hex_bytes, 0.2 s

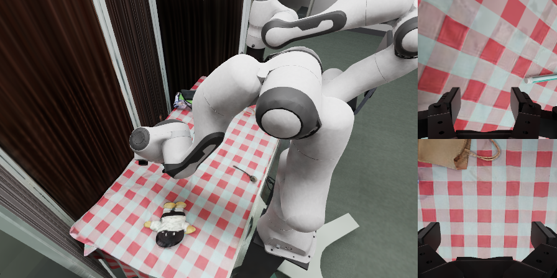R 195 626 950, -1 100 1, 89 2 -46, 85. L -152 798 600, 15 89 44, -1 -45 90, 48. Camera 934, 0 75 67, 100 0 0

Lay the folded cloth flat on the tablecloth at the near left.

8008008008008008000057C38E28827AA80A80B70B
